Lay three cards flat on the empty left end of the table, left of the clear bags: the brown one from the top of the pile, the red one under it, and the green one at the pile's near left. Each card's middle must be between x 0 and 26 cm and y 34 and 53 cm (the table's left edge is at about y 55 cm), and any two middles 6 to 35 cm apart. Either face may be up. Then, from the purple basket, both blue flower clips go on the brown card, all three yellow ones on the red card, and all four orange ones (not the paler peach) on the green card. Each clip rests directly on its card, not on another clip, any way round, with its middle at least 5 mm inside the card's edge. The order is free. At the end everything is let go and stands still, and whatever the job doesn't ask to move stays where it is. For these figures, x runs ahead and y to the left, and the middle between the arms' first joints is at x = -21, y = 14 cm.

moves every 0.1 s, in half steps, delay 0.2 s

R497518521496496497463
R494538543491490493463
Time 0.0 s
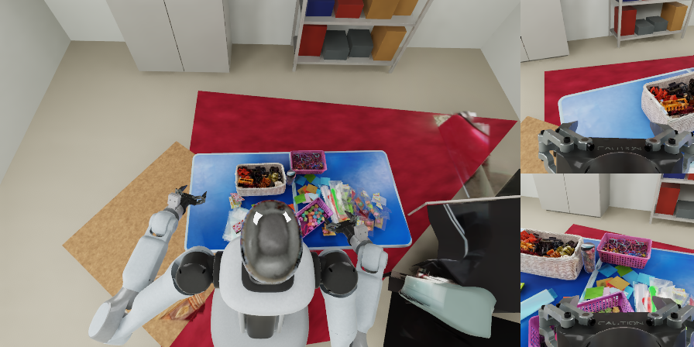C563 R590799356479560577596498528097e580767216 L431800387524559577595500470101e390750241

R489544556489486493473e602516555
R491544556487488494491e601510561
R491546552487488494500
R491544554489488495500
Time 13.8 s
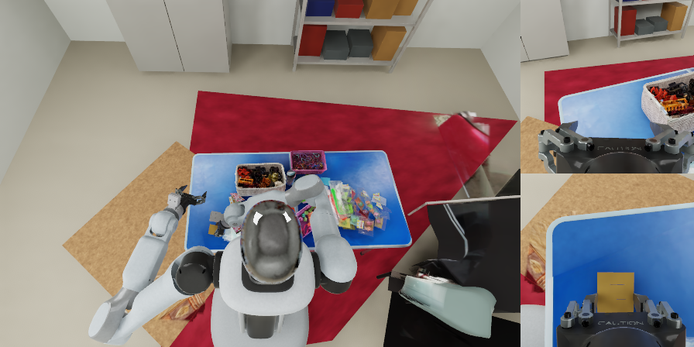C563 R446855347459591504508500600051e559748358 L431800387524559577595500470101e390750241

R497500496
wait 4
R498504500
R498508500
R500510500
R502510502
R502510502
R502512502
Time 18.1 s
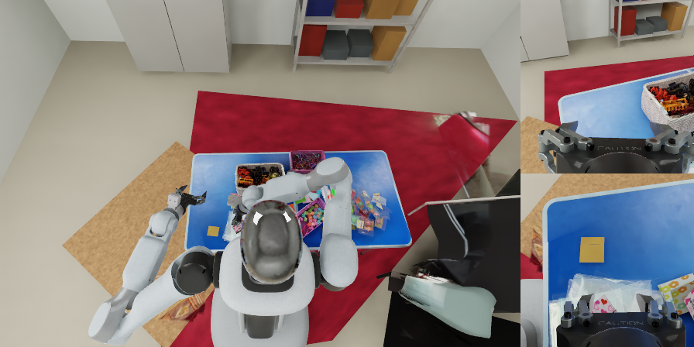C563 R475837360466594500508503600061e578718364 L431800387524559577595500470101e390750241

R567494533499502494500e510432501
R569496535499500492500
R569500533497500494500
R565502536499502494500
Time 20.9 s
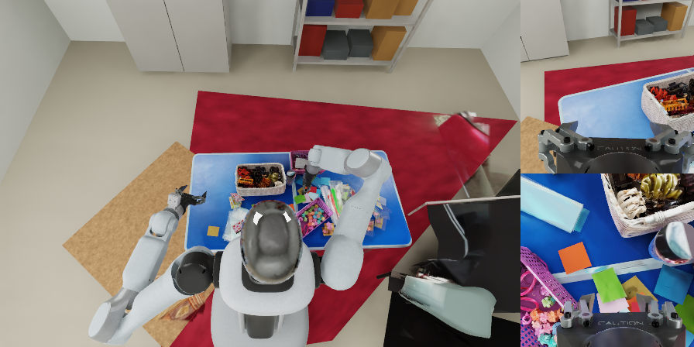C563 R567840402491599488512513598061e597697357 L431800387524559577595500470101e390750241

R540500527
R529512522501500496500
R529522520499500496500
R535524520e501536504
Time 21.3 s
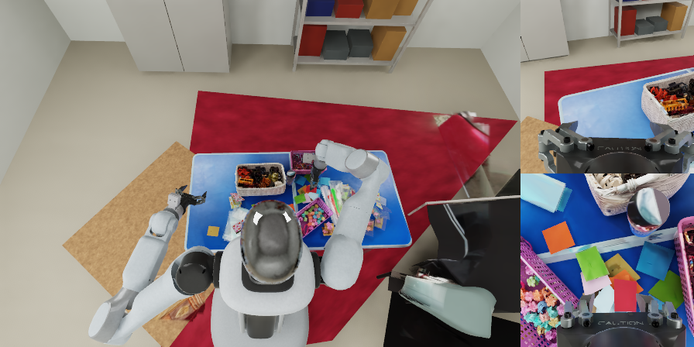C563 R576841407494599487513513598061e596701358 L431800387524559577595500470101e390750241

R520512515e504522499
R505512509
R501518506
R502520502
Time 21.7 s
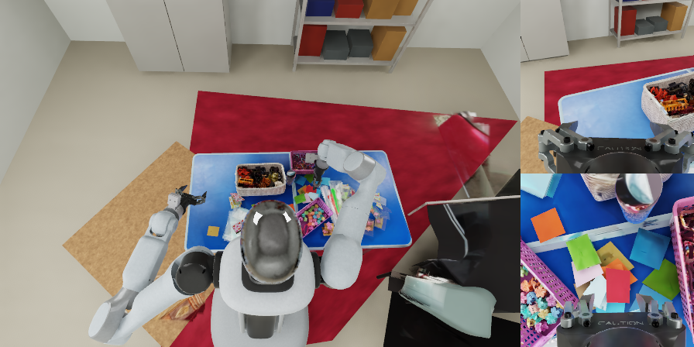C563 R581845409495599487514514598061e596706359 L431800387524559577595500470101e390750241

R499516504
R499512506
R499510506
R499508506
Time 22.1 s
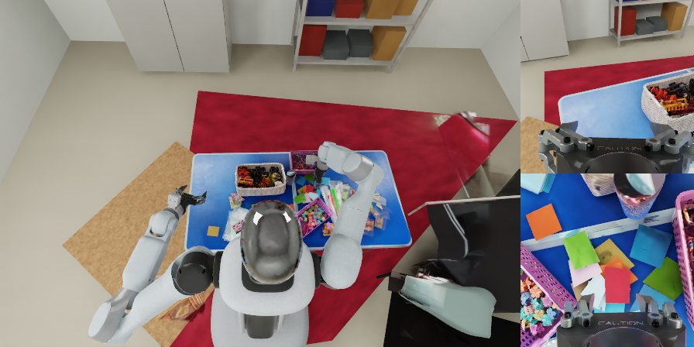C563 R582849409495599486514514598061e596709359 L431800387524559577595500470101e390750241

R497508506
R497508506
R497506506
R497502506
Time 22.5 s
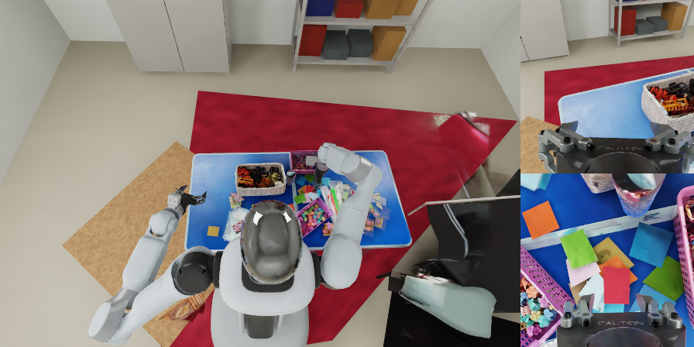C563 R582851409496599486514514598061e595710359 L431800387524559577595500470101e390750241

R495498507
R495498505
R495498505
R497498504
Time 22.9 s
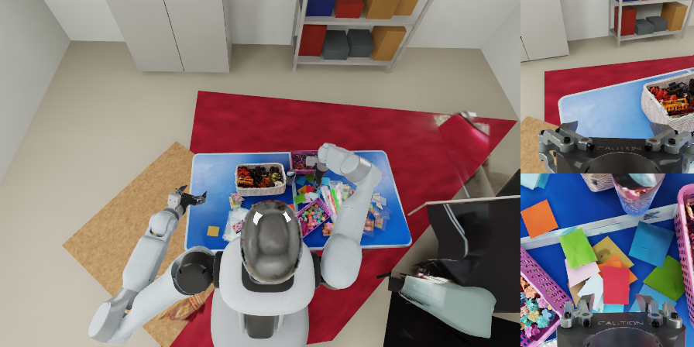C563 R582852409495599487514514598061e595711359 L431800387524559577595500470101e390750241

R498498502
hold
hold
hold
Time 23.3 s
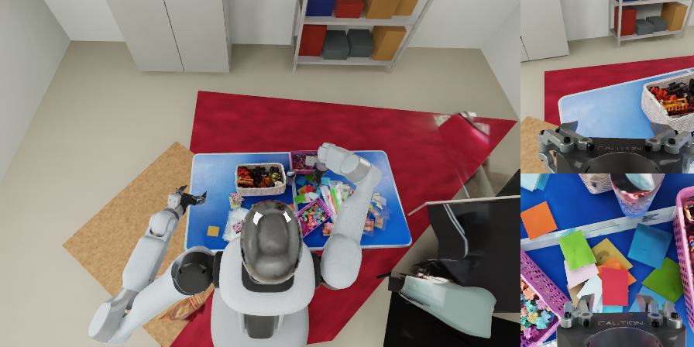C563 R582852409495599487514514598061e595711359 L431800387524559577595500470101e390750241

R500504500500500500492
R498508500498498500492
R498512500498498500494
R500510500
R502510500
R500512498
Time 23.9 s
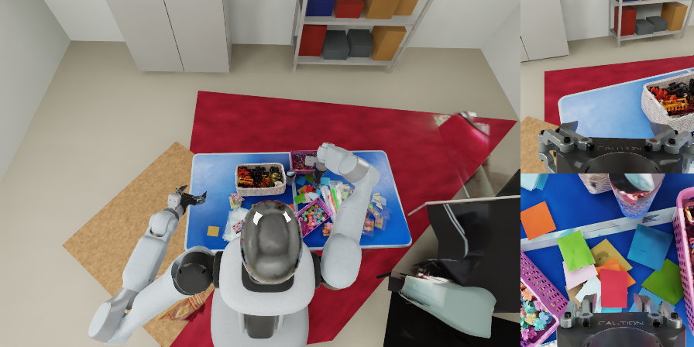C563 R582853410495599486513514598054e594713360 L431800387524559577595500470101e390750241

R497514496
R498510498
R498508500
R500510498
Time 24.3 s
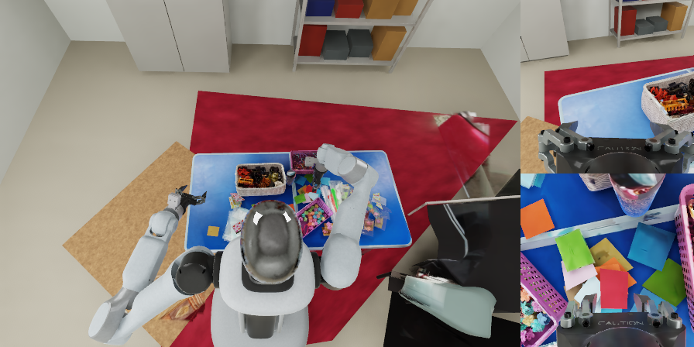C563 R582855410495599486513514598054e593714360 L431800387524559577595500470101e390750241

R500510498
R500510498
R498510498
R497512496
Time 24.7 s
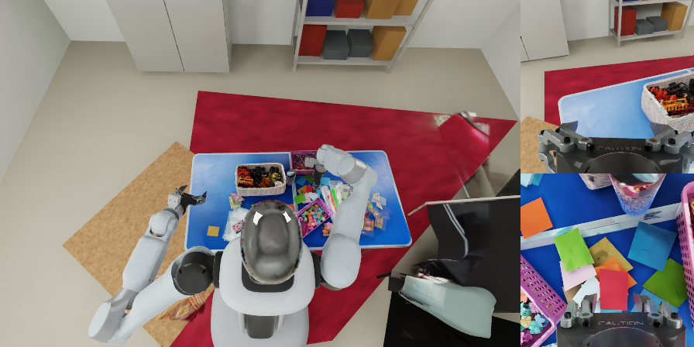C563 R582856410495599486513514598054e593716360 L431800387524559577595500470101e390750241

R497514496
R498510498
R498504498
hold
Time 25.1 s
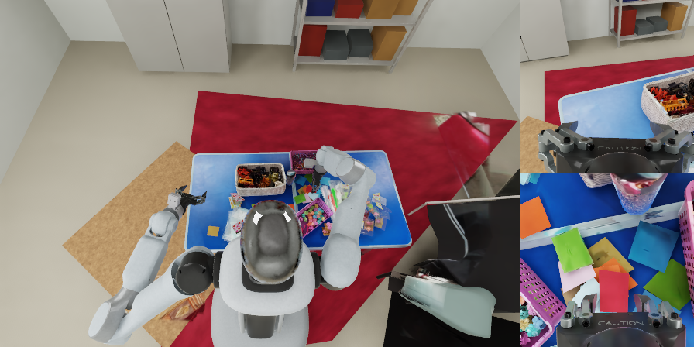C563 R581858409495599486513514598054e593717360 L431800387524559577595500470101e390750241

hold
hold
R500502500498500502475
R500500500498500500475
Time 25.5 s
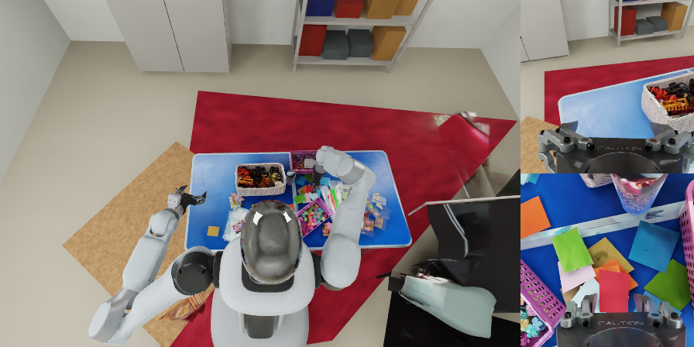C563 R581858409495599486513514598054e593717360 L431800387524559577595500470101e390750241

R502502502500500500483
R500502498500500500490
R502502498500500500490
R502502498500500500490
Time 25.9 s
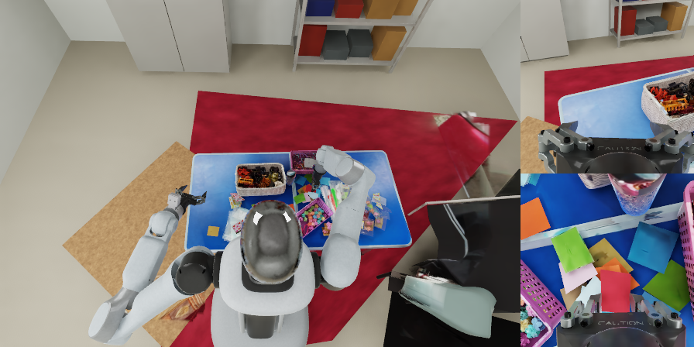C563 R581858410495599486513515598040e592718360 L431800387524559577595500470101e390750241

R501502496
R501502496
R502502498
R502502498
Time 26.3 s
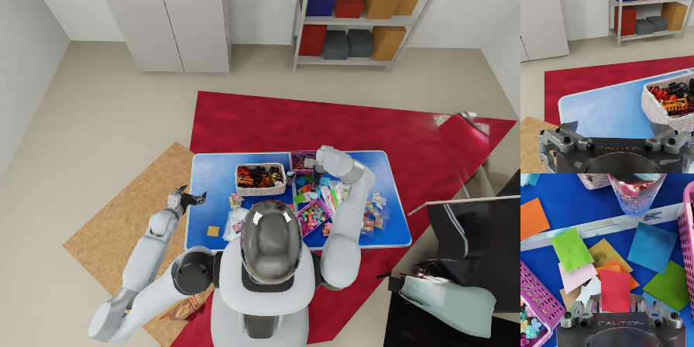C563 R581858410495599486513514598040e593717360 L431800387524559577595500470101e390750241

R501502496
R501502496
R502502498
R501502496
R501502496
R502502498
R501496496
R501488496
R503474496
R506462501
R504430499
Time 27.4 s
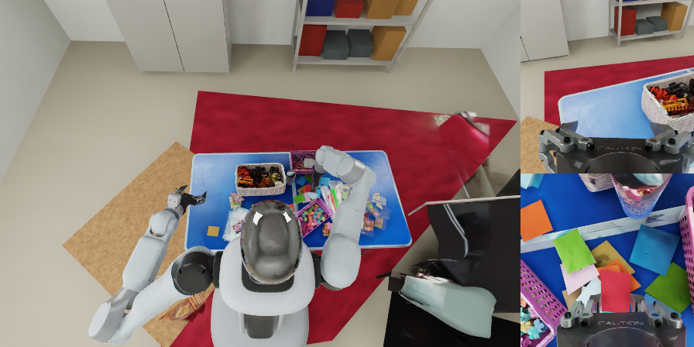C563 R580856409495599486513514598040e594714360 L431800387524559577595500470101e390750241

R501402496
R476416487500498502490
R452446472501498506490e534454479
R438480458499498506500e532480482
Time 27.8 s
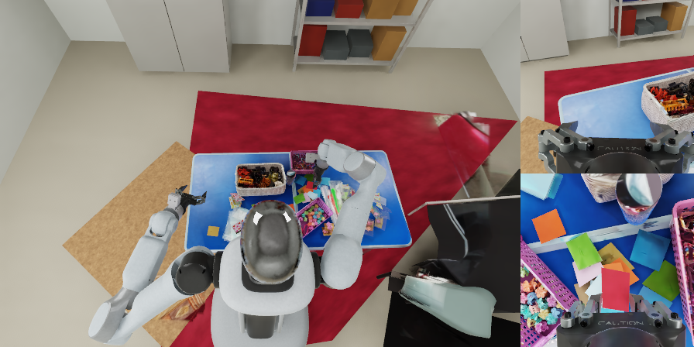C563 R579840409495599487513513598032e597704358 L431800387524559577595500470101e390750241

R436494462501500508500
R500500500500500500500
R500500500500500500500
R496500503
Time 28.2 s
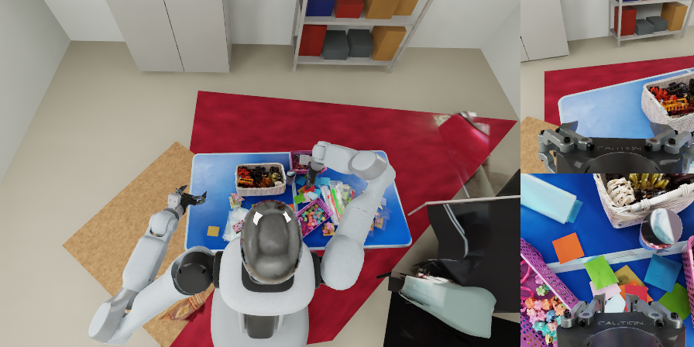C563 R571838404492599488512513598030e601699356 L431800387524559577595500470101e390750241

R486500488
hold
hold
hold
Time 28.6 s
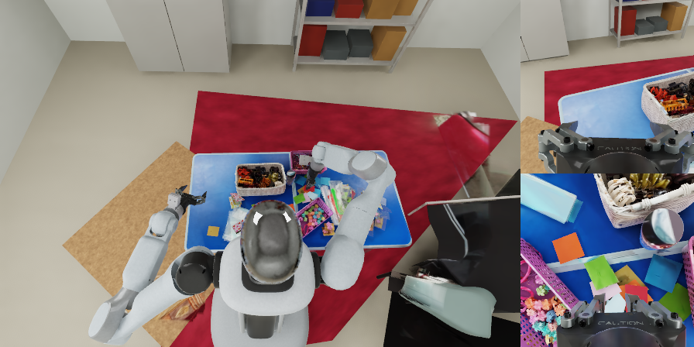C563 R569839403492599488512513599030e600700356 L431800387524559577595500470101e390750241

R512514515497500494524
R524530525496498488524
R518526518499498492516
R520526512499498494500
R522528515499498492500
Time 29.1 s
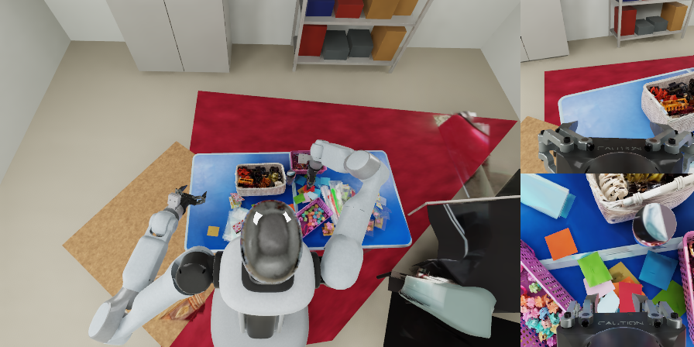C563 R571842406496599487511513598052e597703358 L431800387524559577595500470101e390750241

R518530514497498492500
R511518509
R513516508
R511516505499500496500
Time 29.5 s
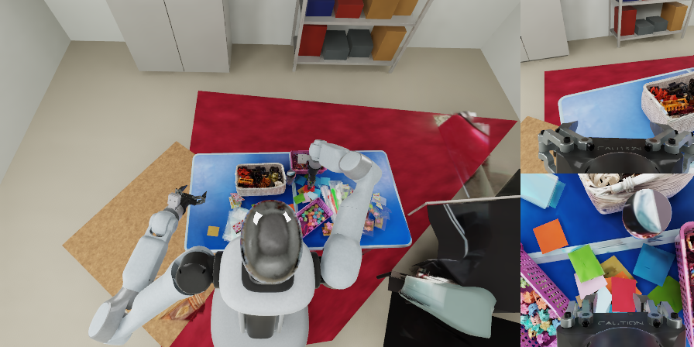C563 R574846410500599486511514598052e593708360 L431800387524559577595500470101e390750241

R510518503
R508516503
R510514503499498496500
R508512503
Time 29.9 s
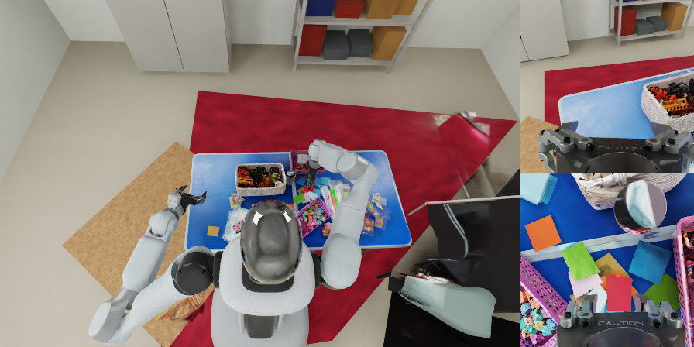C563 R576849411502599486512514598052e591710361 L431800387524559577595500470101e390750241

R504512503
R508512503
R506508501
R506506499
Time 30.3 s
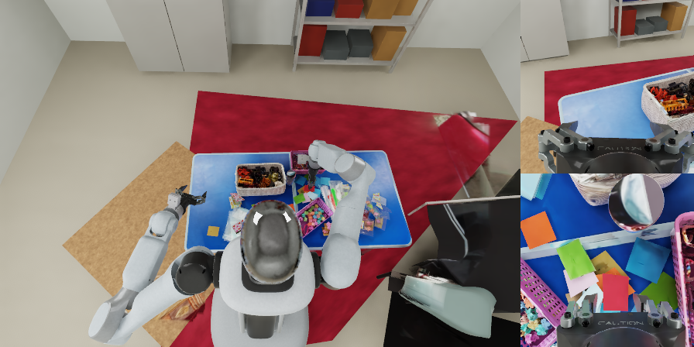C563 R576851412503599486511514598052e590712361 L431800387524559577595500470101e390750241

R504504497
R503504496
R504502497
R504502497
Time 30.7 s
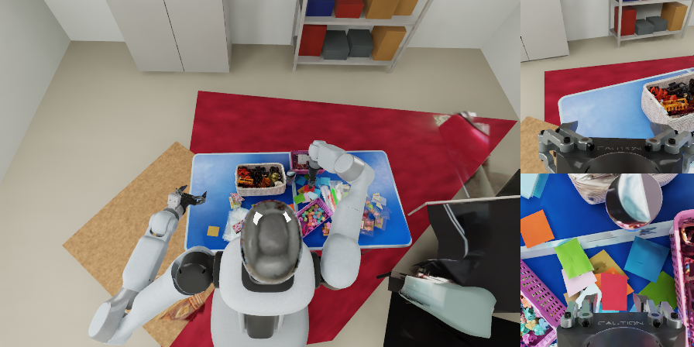C563 R577851412503599486511514598052e590713361 L431800387524559577595500470101e390750241

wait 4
R496504499
R492506499
R490508499500500498500
R492506503
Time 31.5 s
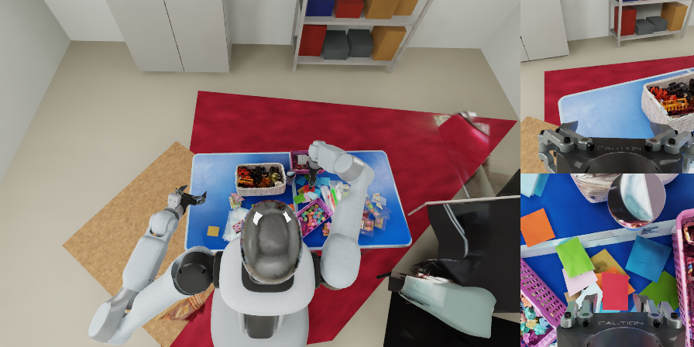C563 R576852411503599485511514598052e590713361 L431800387524559577595500470101e390750241

R490506501
R494504501
R492506501
R490508503
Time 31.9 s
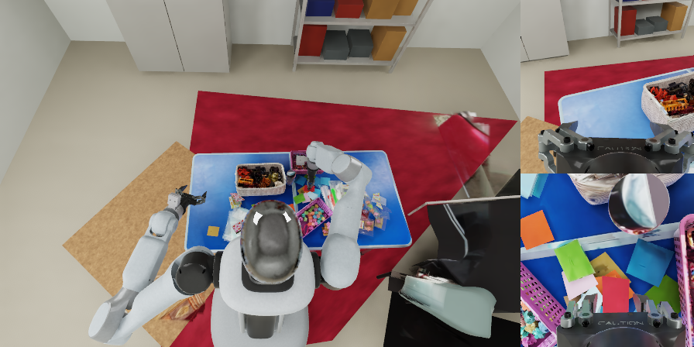C563 R575853411504599485511514598052e588714362 L431800387524559577595500470101e390750241

R490508501
R490508501
R492506501e506512497
R494506501e508514497
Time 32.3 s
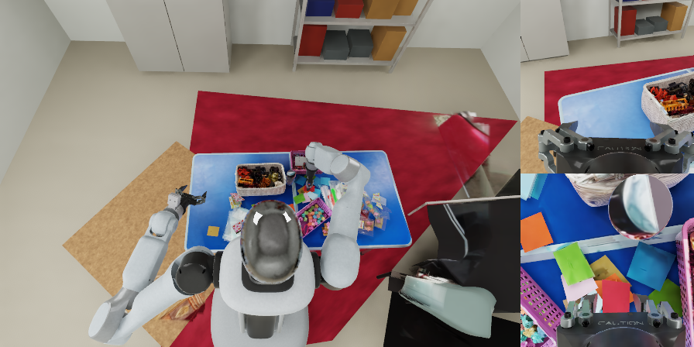C563 R574855411505599485510514598052e588716362 L431800387524559577595500470101e390750241

R498508500
R502506500
R500506500
R498508500
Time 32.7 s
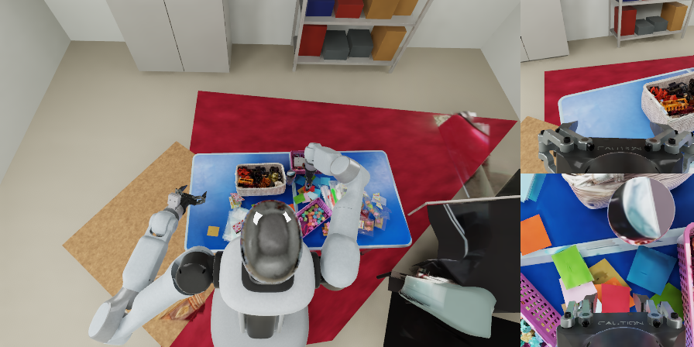C563 R574856411504599485511514598052e588718362 L431800387524559577595500470101e390750241

R498506500
R496504503
R497500504
hold
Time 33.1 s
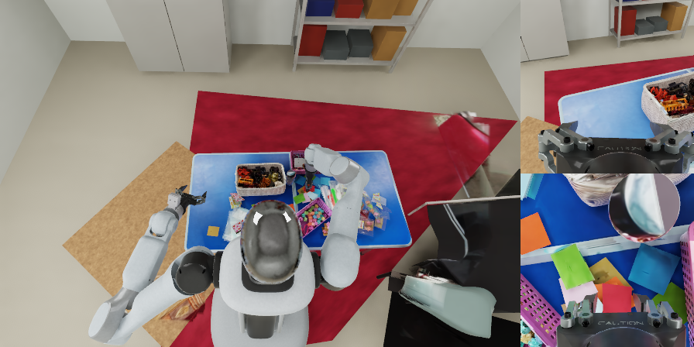C563 R574858411504599485511514598052e588719361 L431800387524559577595500470101e390750241

hold
hold
hold
hold
R500500500500500500477
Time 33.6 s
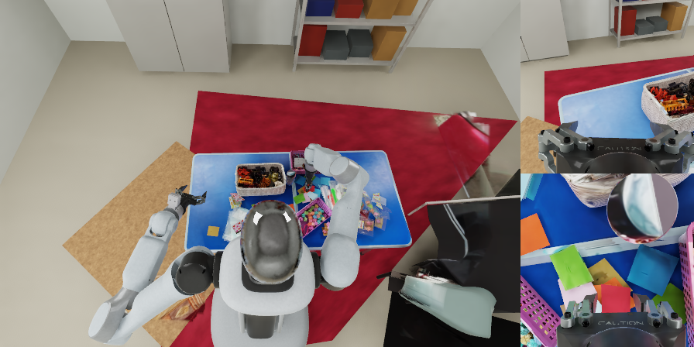C563 R574858411504599485511514598052e588719362 L431800387524559577595500470101e390750241

R500500500500500500477
R500500500500500500484
R500500500500500500489
R500500500500500500489
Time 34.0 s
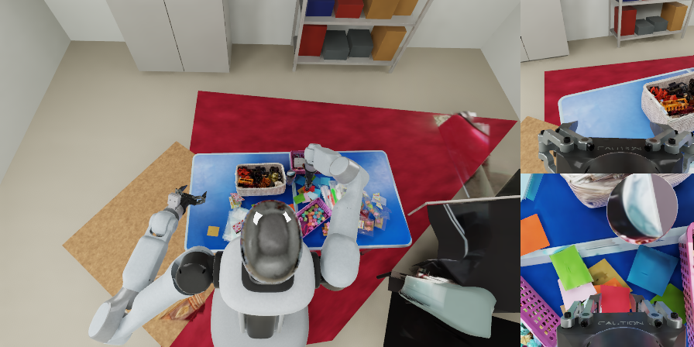C563 R574858411504599485511514598041e588719362 L431800387524559577595500470101e390750241

R500500500500500500489
hold
hold
hold
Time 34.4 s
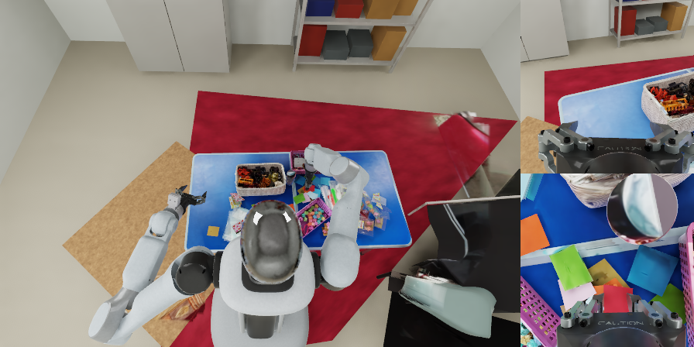C563 R574858411504599485511514598031e588719362 L431800387524559577595500470101e390750241

hold
hold
hold
R500494500500500500521
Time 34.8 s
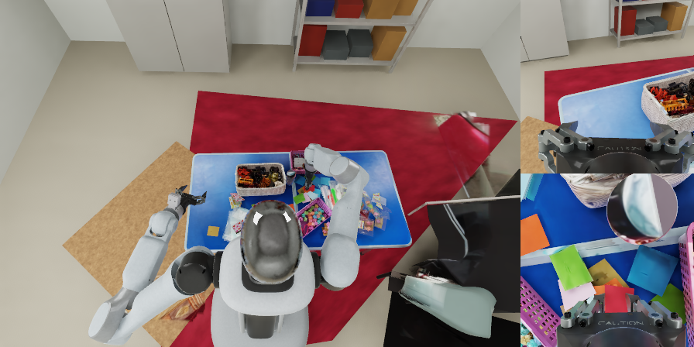C563 R574858411504599485511514598030e588719362 L431800387524559577595500470101e390750241

R500488502500500500521
R500484502500500500514
R502482502
R502484500
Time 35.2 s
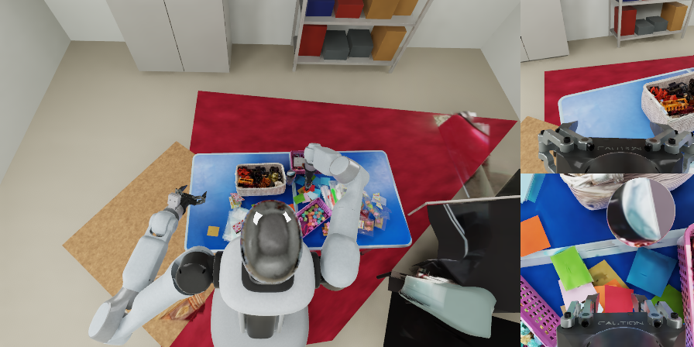C563 R573855412504599486511514598050e588717362 L431800387524559577595500470101e390750241

R502486500
R504492497
R504496497
R504498497
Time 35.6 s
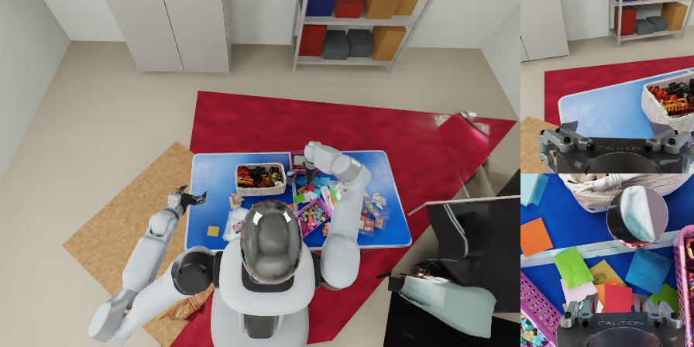C563 R573853412504599486511514598050e588716362 L431800387524559577595500470101e390750241

R504500499
R504500499
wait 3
R504504501504500501500
R504508503508500503500
R500506500506500503500
R492504501504500503500
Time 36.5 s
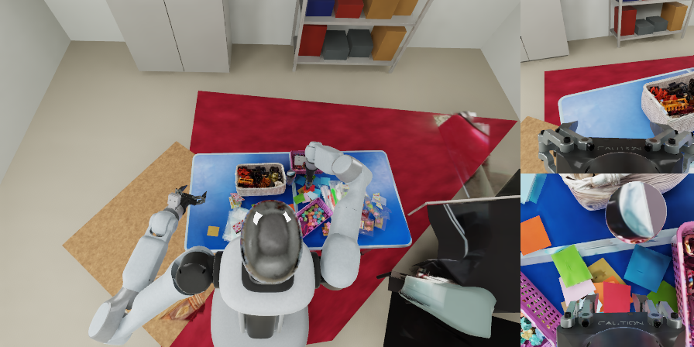C563 R575854412503599489511511599050e590715361 L431800387524559577595500470101e390750241

R492506503506500503500
R496508501
R496508497
R494510499
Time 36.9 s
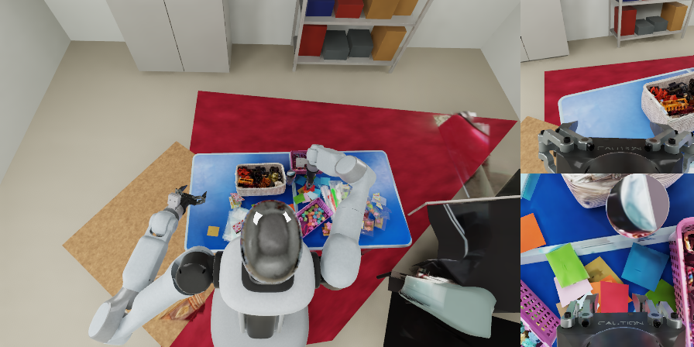C563 R575856412502600492511508599050e592715360 L431800387524559577595500470101e390750241

R494512499
R494512501
R492510501
R492508501
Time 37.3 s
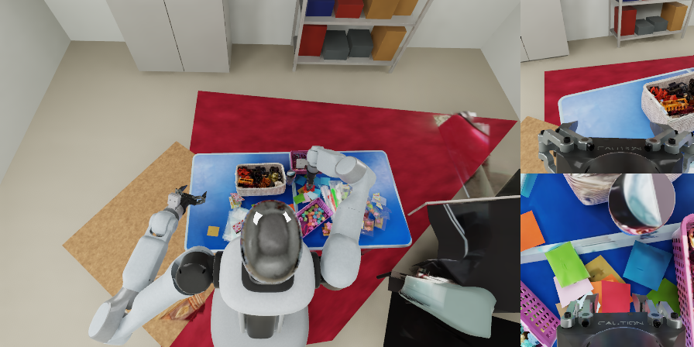C563 R575858412502600492511508599050e592716360 L431800387524559577595500470101e390750241

R492504501
R492502501
R492502501
R492502501
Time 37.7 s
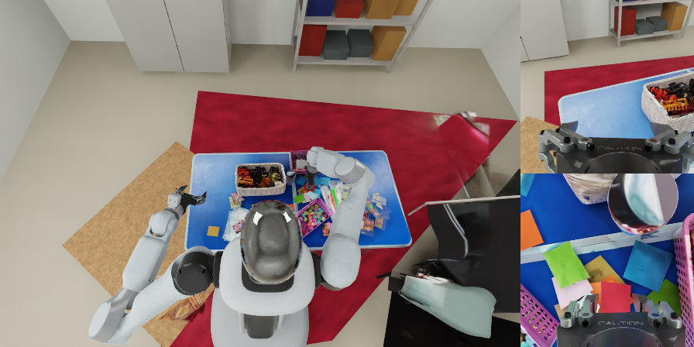C563 R575858412502600492511508599050e592717360 L431800387524559577595500470101e390750241

R492502501
R494500501
R496500501
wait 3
R500500500500500500479
R500500500500500500479
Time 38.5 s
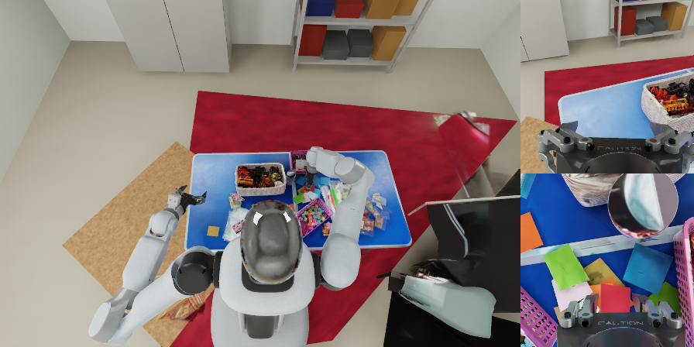C563 R574858412502600492511508599050e592717360 L431800387524559577595500470101e390750241

R500500500500500500486
R500500500500500500489
R500500500500500500489
R500500500500500500489
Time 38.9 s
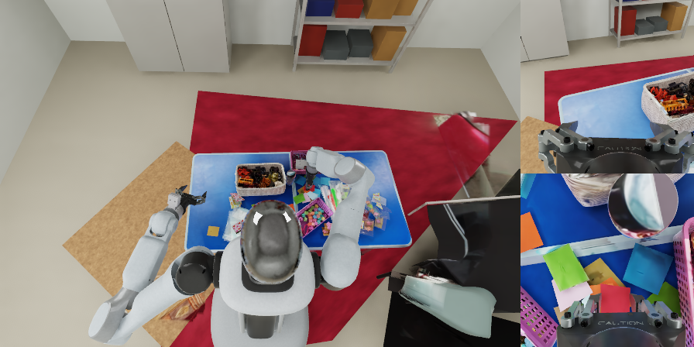C563 R574858412502600492511508599041e592716360 L431800387524559577595500470101e390750241

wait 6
R500494500
R500486500
R500472502
R504462501
R502430500
R501402496
R480416485503500504490e540436479
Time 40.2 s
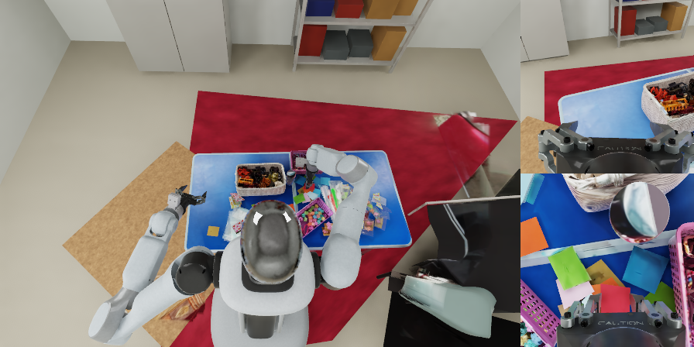C563 R573850412501600492511508599041e595711359 L431800387524559577595500470101e390750241

R459444467503500506490e539456477
R443478449499500508490
R440492456501498508490
R445502453501498506490
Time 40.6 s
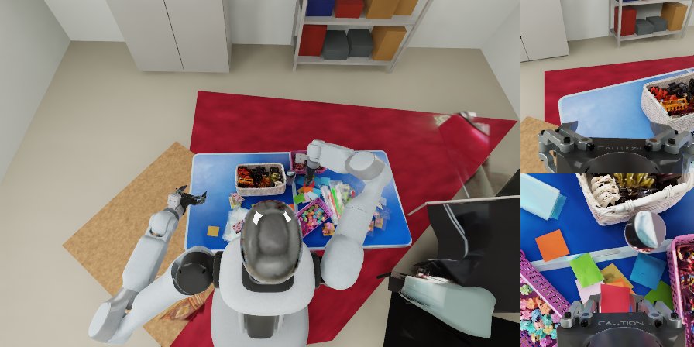C563 R566838407498600494511506599041e600701356 L431800387524559577595500470101e390750241

R445500453501500506490
R442500457501500508490
R442500459501500508490
R440502462501500508490e490490503
